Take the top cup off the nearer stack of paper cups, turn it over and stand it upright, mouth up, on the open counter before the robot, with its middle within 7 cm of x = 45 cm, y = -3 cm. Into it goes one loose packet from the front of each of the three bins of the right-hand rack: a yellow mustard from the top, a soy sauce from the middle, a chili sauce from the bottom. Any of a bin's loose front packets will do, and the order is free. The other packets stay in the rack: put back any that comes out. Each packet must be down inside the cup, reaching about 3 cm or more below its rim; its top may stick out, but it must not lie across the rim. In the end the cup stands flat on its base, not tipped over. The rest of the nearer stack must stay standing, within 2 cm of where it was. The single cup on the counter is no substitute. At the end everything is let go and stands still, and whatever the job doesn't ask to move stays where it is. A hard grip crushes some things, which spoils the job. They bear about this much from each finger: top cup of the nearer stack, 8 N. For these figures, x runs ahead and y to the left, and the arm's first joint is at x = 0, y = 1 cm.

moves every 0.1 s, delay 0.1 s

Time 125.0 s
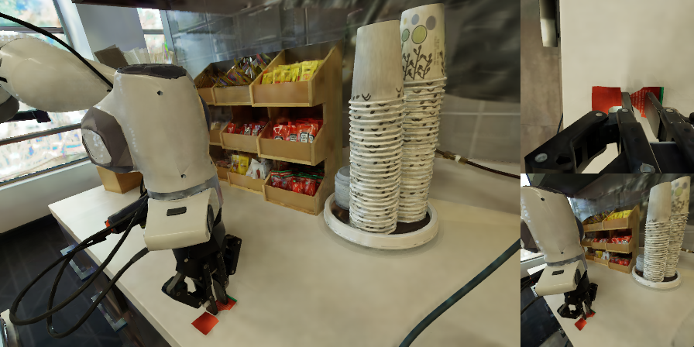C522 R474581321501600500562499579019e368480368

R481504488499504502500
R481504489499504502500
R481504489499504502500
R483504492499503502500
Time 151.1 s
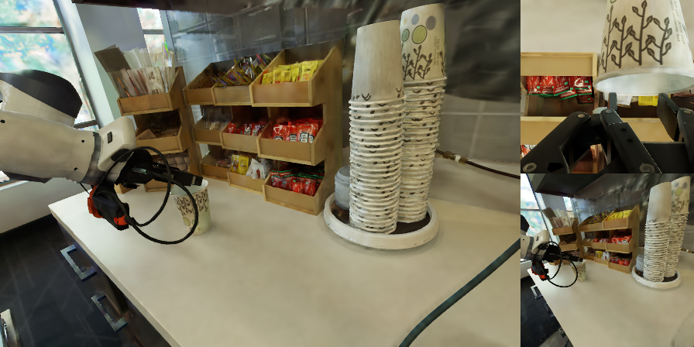C522 R458548383557553563425501566043e309489339

R554461516503503499500e544479541
R574468521504504499515
R587471524504504499515
R589473525503502499513
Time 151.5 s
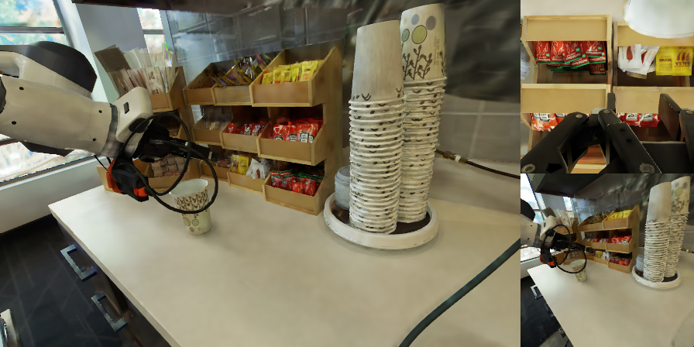C522 R472538387561549563428501569050e317486346

R585477526503501499500
R567483524502500499500
R550488523
R526494518
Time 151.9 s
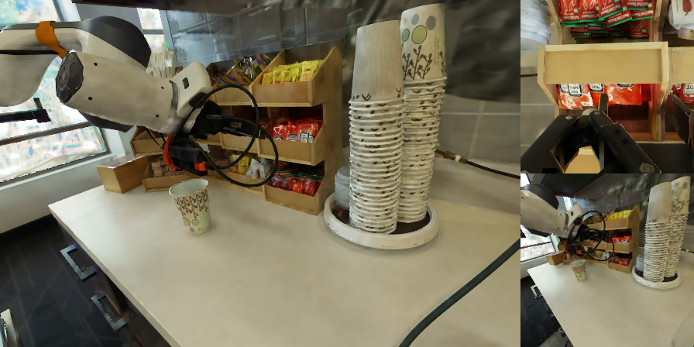C522 R499529392566544561432500573058e339483362

R509499514
R498502510
R494503507
R494504505
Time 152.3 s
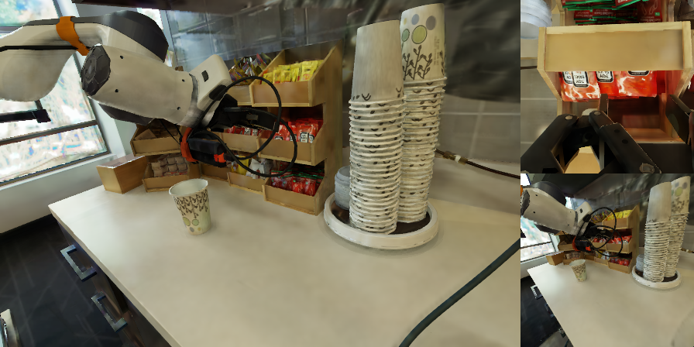C522 R503528395566543562431500573058e345482364

R495503504
R495503503
R496502502
R497501501
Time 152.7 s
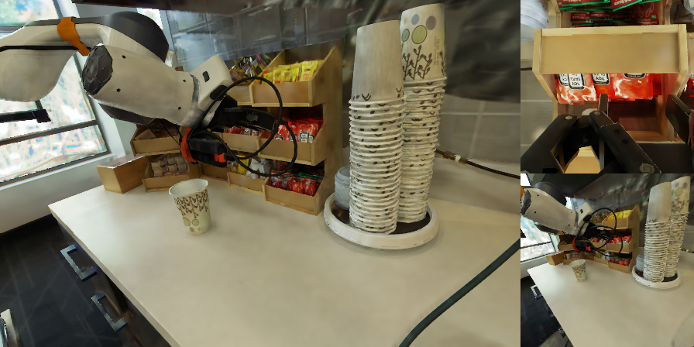C522 R502529396564544563430501571058e345482364

R498500500
hold
hold
hold
hold
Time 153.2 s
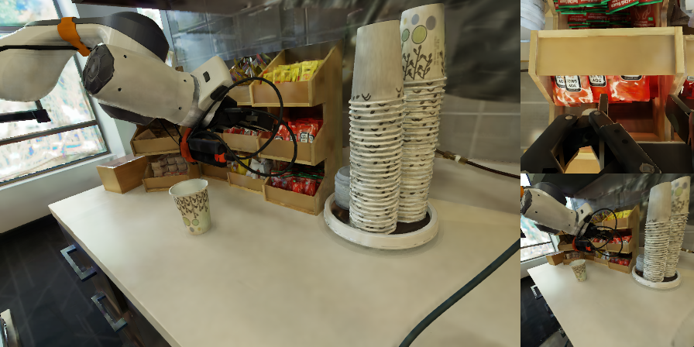C522 R502529396563545563429500571058e345482364

R503501502
R506504506
R514509514
R522515521
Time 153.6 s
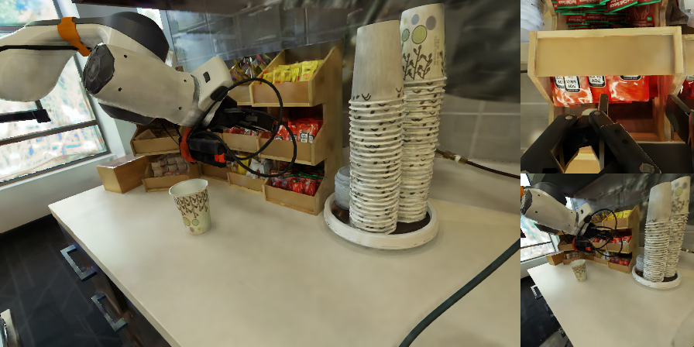C522 R502530397563545563429499571058e346483364

R525515521
R525513517
R523509512501503498500
R519506510501503498500
